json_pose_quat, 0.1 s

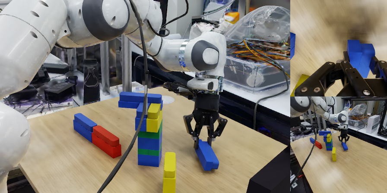R 636 182 38, -24 -26 -94, 93 -35 -14, 36. Camera 17 -595 597, 44 82 -38, 88 -47 0
{"arm": {"position": [0.636, 0.182, 0.038], "rotation": [0.035, 0.803, 0.569, -0.176], "gripper": 0.036}}

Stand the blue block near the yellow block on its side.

{"arm": {"position": [0.641, 0.157, 0.082], "rotation": [0.011, 0.823, 0.559, -0.099], "gripper": 0.000}}
